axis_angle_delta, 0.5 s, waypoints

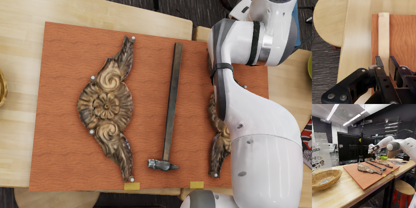R 712 -316 53, -4 -43 -90, -100 8 0, 17. Camera 449 193 732, 12 -24 -96, -5 -97 24

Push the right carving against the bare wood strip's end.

position: -0.1 0.3 1.8; rotation: 0.69 0.52 0.49 0.5; gripper: 3.3
